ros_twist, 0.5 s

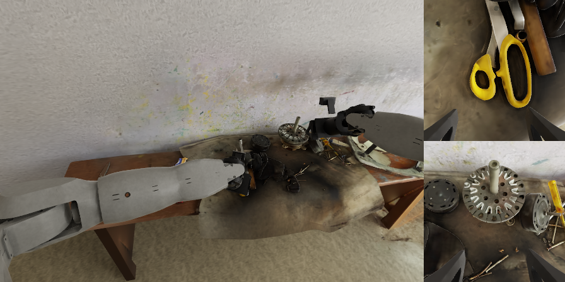R 750 -327 196, 66 8 -74, 11 -99 0, 59. L 607 -20 58, 42 -13 -90, -28 -96 1, 66. Base. Camera 154 61 693, 74 0 -67, 0 -100 0

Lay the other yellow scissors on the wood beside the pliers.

right_twist: {linear: {x: 0.000, y: 0.000, z: 0.000}, angular: {x: 0.00, y: 0.00, z: 0.00}}
right_gripper: {position: 0.060}
left_twist: {linear: {x: 0.029, y: -0.030, z: 0.018}, angular: {x: -0.01, y: -0.05, z: 0.28}}
left_gripper: {position: 0.066}
cmd_vel: {linear: {x: 0.000, y: 0.000}, angular: {z: -0.002}}
